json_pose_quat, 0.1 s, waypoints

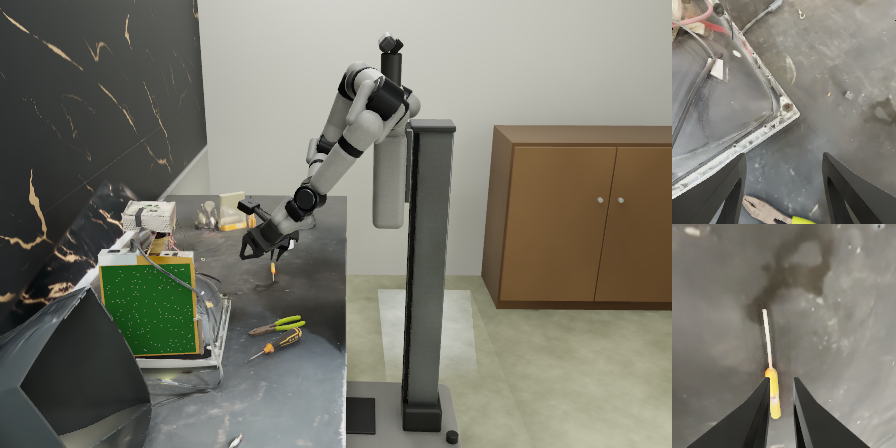R 369 86 73, 29 0 -96, 95 10 29, 14. L 392 362 203, 64 -32 -70, -45 -89 0, 49. Base. Camera 95 1886 842, 5 -94 -34, -100 -5 0
{"right": {"position": [0.369, 0.086, 0.073], "rotation": [0.107, 0.662, 0.735, 0.100], "gripper": 0.014}, "left": {"position": [0.392, 0.362, 0.203], "rotation": [0.090, 0.896, -0.216, 0.379], "gripper": 0.049}, "base": [0.000, 0.000, 0.000]}

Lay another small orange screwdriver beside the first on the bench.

{"right": {"position": [0.376, 0.051, 0.071], "rotation": [0.101, 0.676, 0.719, 0.126], "gripper": 0.015}, "left": {"position": [0.392, 0.363, 0.202], "rotation": [0.094, 0.895, -0.221, 0.376], "gripper": 0.050}}
